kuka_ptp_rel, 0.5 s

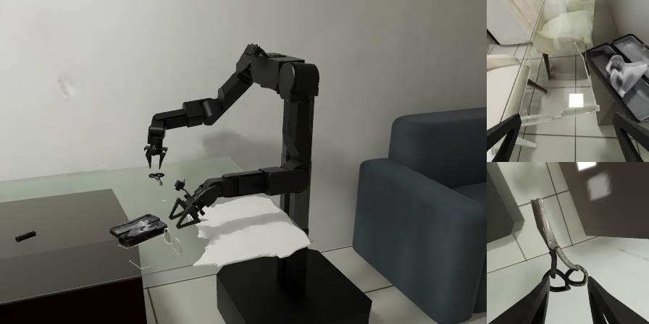R joints -29 38 23 -65 -17 66 55, 555 -354 63, 14 10 -98, 93 -34 10, 40. L joints 7 -9 0 85 0 -1 -35, 613 273 90, 83 9 -55, 1 -99 -15, 99. Torso joints 20. Base. Camera 923 1632 805, -36 -87 -34, -92 38 0

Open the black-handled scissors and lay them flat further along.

R: PTP_REL {A1 -7.07, A2 0.21, A3 9.15, A4 7.92, A5 5.91, A6 8.06, A7 -5.09}
R: GRIP(31.8)
